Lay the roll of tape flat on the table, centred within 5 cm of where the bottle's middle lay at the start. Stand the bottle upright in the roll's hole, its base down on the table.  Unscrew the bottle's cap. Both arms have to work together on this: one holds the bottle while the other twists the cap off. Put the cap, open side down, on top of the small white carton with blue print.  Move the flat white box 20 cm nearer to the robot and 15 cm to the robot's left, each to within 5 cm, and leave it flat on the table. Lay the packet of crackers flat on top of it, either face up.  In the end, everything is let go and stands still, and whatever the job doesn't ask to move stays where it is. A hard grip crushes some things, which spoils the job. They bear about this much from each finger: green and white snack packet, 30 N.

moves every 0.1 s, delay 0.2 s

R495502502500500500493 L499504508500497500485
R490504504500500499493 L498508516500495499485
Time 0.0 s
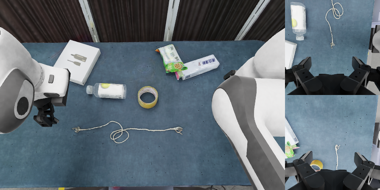C568 R560646301499600503494503400085e558562181 L433648300499600498501498400085e434561184

R483508506 L498513527501492499488
R480510508500500498500 L498515532501490499500
R479510508500500498500 L497515533501490499500
R479509508499500498500 L497516532500490499500
R480509508499501498500 L497515533501489499500
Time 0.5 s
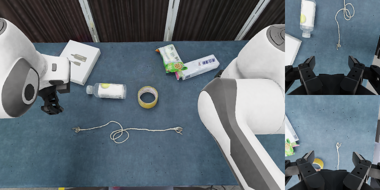C568 R553649303501600503495503400078e558561184 L432653310501600499514499401070e435557196

R480508509 L498515533501490499500
R479509509500500498500 L498515533501490499500
R479509508 L497516532501489499500
R480509508500500498500 L498515533501490499500
R480509508 L498515532501490499500
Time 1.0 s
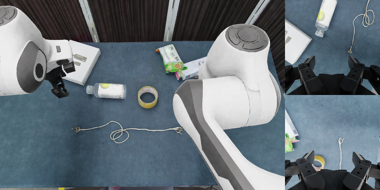C568 R543653307504600503494503400078e557558191 L430661327503600501533500406070e434554215

R479508508499500498500 L497515533501489499500
R479509509499500498500 L497516533501490499500
R480509509500500498500 L497516533501490498500
R481509509500500498500 L497515533501490498500
R481509507500501497500 L497515533501490499500
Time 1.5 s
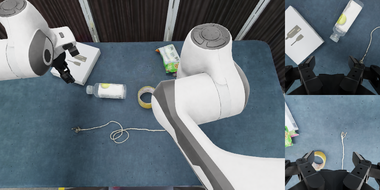C568 R532658311507600502495502400078e555556200 L428669343504600503550501414070e433555234

R480508509 L498516532501489499500
R480509509500500498500 L498516532501489499500
R480509508499500498500 L497516533501490499500
R480509508 L496515533500490499500
R479508509500500498500 L497515533500490499500
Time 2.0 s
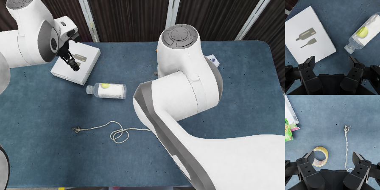C568 R522663315510599502494502400078e553554209 L426677359505600506566501425070e431560251

R481508509500500497500 L498516533501490499500
R480509508500500497500 L498516533501490499500
R480509508 L497516533501489499500
R481509509500500498500 L497516533501489499500
R480509509 L497515533501490499500
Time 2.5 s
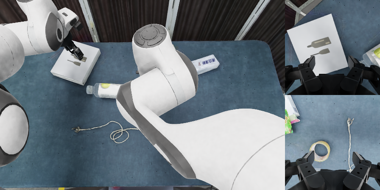C568 R512667319514599501494502400078e550554220 L424685376506599509580501439070e430568266

R479509509499500497500 L497516532501490499500
R482508508 L497514530501491499500
R485506506 L498512525500492499500
R488505505500500498500 L499509520500493499500
R493503503 L499505512500497499500
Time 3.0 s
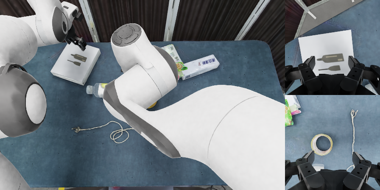C568 R502672322517599501494502400078e548555231 L423693391505599512589500455070e430579278

R494503502 L499505509500498500500
R495502502 L499505509500497500500
R494503503 L499506511500496500500
R494503503 L500505509
R495503502 L500504507500498499500
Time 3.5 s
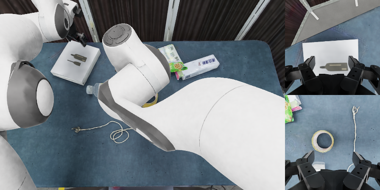C568 R498673324518598501494502400078e547556235 L422696397505599513592500461070e430584283

R495502502 L499503507500497499500
R495502502500500499500 L499505507
R496502502 L499504507500498500500
R498501501 L500502505
L500501502
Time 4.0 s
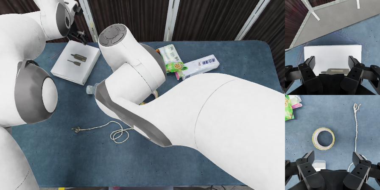C568 R496674325518598501494502400078e547557238 L422697401506599513594499465070e430587285

hold
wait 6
L504504506
L508507513
L513512522
L514514526500499500500
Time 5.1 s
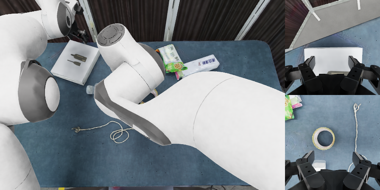C568 R496674325519598501494502400078e547557238 L422699403506599513594499466070e430590287

L510519522
L507522515
L502527506
L499529501
L496524494
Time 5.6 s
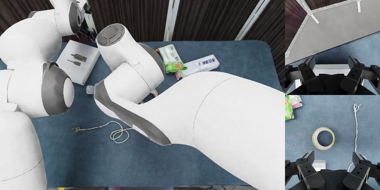C568 R496674325519598501494502400078e547557238 L428709412506599513594499467070e432602294

L495516489
L493504480500502500500
L492498472500504500500
L491497466500505499500
L490499465501506499500
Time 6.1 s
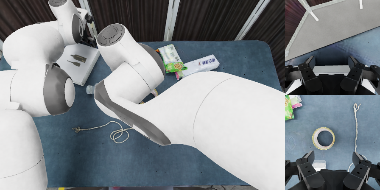C568 R496674325519598501494502400078e547557238 L426718407505599513594500465070e431603294

L489500466501506500500
L489500466501507500500
L489500465500507500500
L488500466500507499500
L487499466500507499500
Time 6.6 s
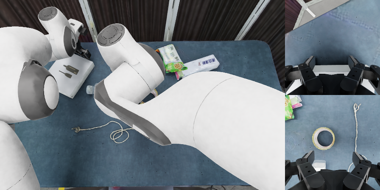C568 R496674325519598501494502400078e547557238 L421717391506599512589500455070e428590287

L487499467501506499500
R493503503500500499500 L486499468501506500500
R486506505 L485499468501507500500
R477510509499500497500 L485499469500507500500
R475512510499500497500 L483499468500507500500
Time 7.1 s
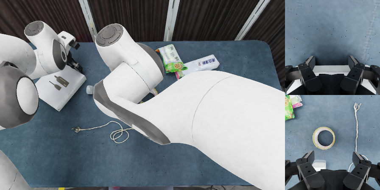C568 R494675325520598501494502400078e546558240 L413717374508599511583499445070e423582280

R472512512500501497500 L483499470500507500500
R473511511500501498500 L483499470501507500500
R474510511500500497500 L482499471501506499500
R473511512499500497500 L481499470501506499500
R473512512500500497500 L490484482500505500500
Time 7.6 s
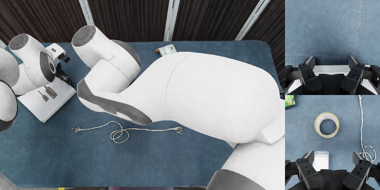C568 R480681330524597500494501400078e541564254 L404717359509599510576499435070e418576273

R474512512500500497500 L499469494
R477509510 L509459504
R478508509499500498500 L507462502
R484506508 L503474501
R481508509500500498500 L492484496
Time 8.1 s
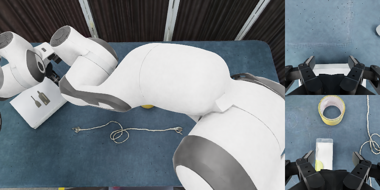C568 R467687335528596499494501400078e533574266 L401705354510599510573499431070e418569264

R476510510500500497500 L481491493
R474511510500500497500 L475494490
R478509510499501498500 L481493492
R485505509500500498500 L490493495
R492502505 L495496497
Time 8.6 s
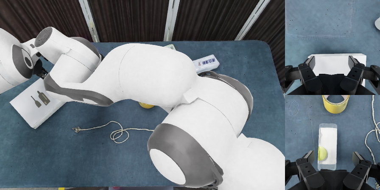C568 R456693339532595499494501400078e524585272 L394698352510599510573499432070e418566259

R491503503 L494498496
R493503503 L494497496
R492503505 L493496496
R493503503499500499500 L494496497
R493502502 L495497497
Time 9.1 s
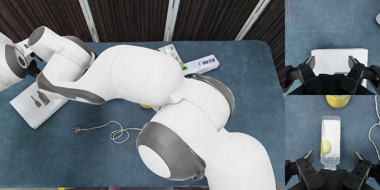C568 R451695341533594499493501400078e520591274 L390697351510599510573499432070e418565258

R493501503 L495498497
R493502503 L495498497
R496501503 L497497498
R498500502 L499498498
L500499498
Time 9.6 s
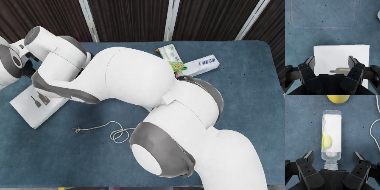C568 R447696342534594498493501400078e517595275 L387696350510599510573499432070e417565257

hold
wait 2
R504507501
R507515501
R511527501
R513531502
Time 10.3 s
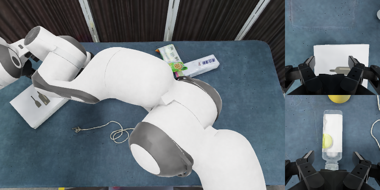C568 R448698343535594498493500400078e516596276 L387695349510599509573499431070e417564257

R513532501
R511530500
R508525499
R506521500
R504512501501500500460
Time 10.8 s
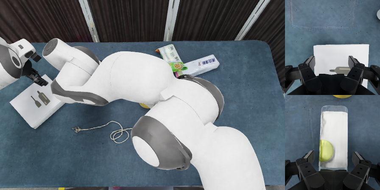C568 R454713343534594498494500400078e518598278 L387695349510599510573499431070e417564257

R502506500501500499460
R500502500500500500460
R499501500500500500460
R500501500500500500460
R500501500500500500460
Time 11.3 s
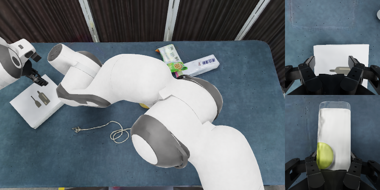C568 R456717343535594499494501400054e517600279 L387695349510599510573499431070e417564257

R500501500500500500460
R500501500500500500460
R500487500
R500473500
R500461499
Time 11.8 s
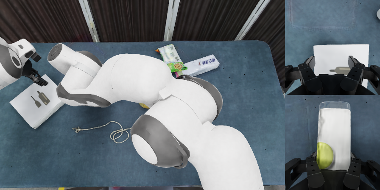C568 R456717343535594499494501400053e518599279 L387695349510599510573499431070e417564257

R500460497
R501465498
R501480499
R502479501499500505490
R503476503499499508490
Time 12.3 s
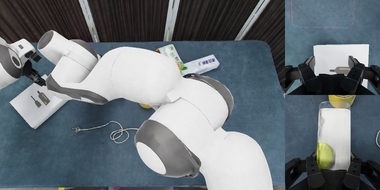C568 R456700344535594499494501400053e520591275 L387695349510599510573499431070e417564256

R509475508499498514490 L509499499500504500470
R510483509498498517490 L517499497500507500470
R510497509498498519490 L528499494500509501473
R510497510498497519490 L532499492500511502482
R508492509499497519490 L534499491500513502491
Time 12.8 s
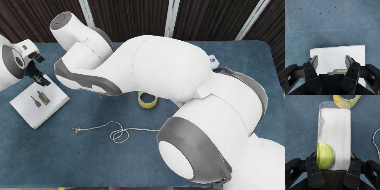C568 R458690348515599498496498400053e531582273 L392695349511599509567499426053e419563255

R509490509499498519490 L533499492500513501500
R509493509499498519490 L531499492500512501500
R508493509499497519490 L532500492500512502500
R508492509499497519490 L534499492500512502500
R508491509498497519490 L533499493500512502500
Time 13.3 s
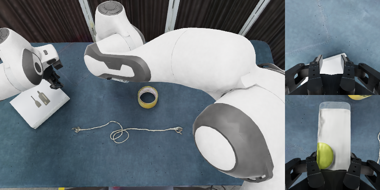C568 R463687354481598495502496400053e545577274 L410695345510599507548501412040e424561251

R508492510498497520490 L532499493500512502500
R508492511498497520490 L532499493500512502500
R508491511499498520490 L533499492500512501500
R507490510499498519490 L532499492500512501500
R507491510499497519490 L532499492500512502500
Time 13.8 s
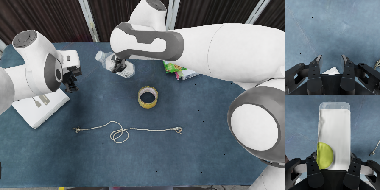C568 R468683360450586491509495401053e560580277 L428694341509600504527502404040e430559248

R507491511499497519490 L533499493500512502500
R508490512499497520490 L534499493500512502500
R508490511499497520490 L532499493500512501500
R508490511498497519490 L532499493500512502500
R509490512499498519490 L532499493500512502500
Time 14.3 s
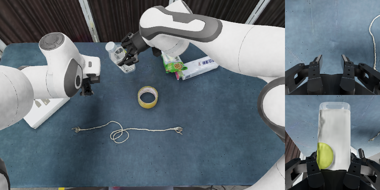C568 R472679366424564486515497401053e576590283 L446694337507600503504502400040e434558246

R508488512499497519490 L533499492499512502500
R508489512499497519490 L533499492499512501500
R505493508499498511490 L532498493500512501500
R501496504500500504490 L533498494500512502500
R496496498 L533499493500512502500
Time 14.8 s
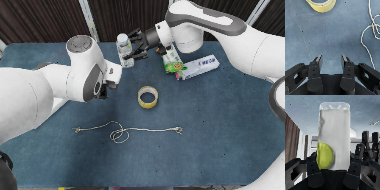C568 R477675372409536481520499402053e588604288 L463693333506600501481502402040e438558245

R497496499 L533499494499512502500
L533500494499512502500
L533500495499512502500
L531500495500511501500
L525500495500509501500
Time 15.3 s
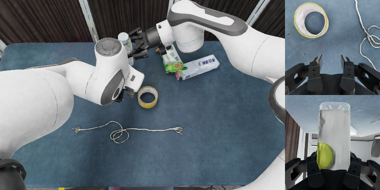C568 R477674372408535481520500402053e588606288 L481693330503600500458501409040e441558245

L519500497500507501500
L510500500499504501500
L509501500499504501500
L509501500500504501500
L512501498500504501500
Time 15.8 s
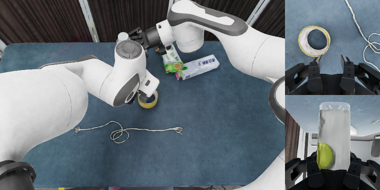C568 R477674372408535481520500402053e588606288 L491692327501600500446500416040e443559247

L510500499
L506500500500502501500
L506501500500503501500
L508501499
L508501500499502500500
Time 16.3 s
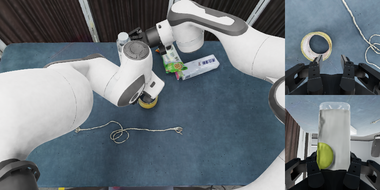C568 R477674372408535481520500402053e588606288 L496692327500600500441500419040e444559248

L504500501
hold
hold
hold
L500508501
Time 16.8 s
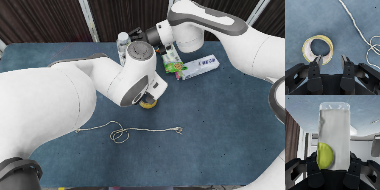C568 R477674372408535481520500402053e588606288 L498692326500600499439500421040e445560249

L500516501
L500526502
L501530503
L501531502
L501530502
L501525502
